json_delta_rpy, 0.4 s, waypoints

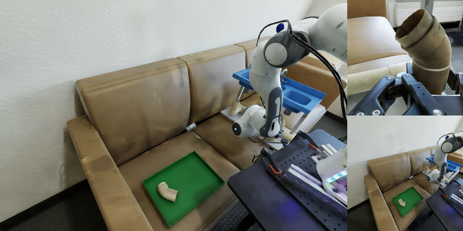R 333 -291 146, -16 -96 -23, -99 16 2, 50. Camera 29 642 820, 64 -40 -66, -47 -88 7

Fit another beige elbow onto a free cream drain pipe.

{"arm": {"position": {"x": -2.7, "y": 1.3, "z": -5.2}, "rotation": {"roll": -0.2, "pitch": 0.5, "yaw": -1.4}, "grip": 0.10}}
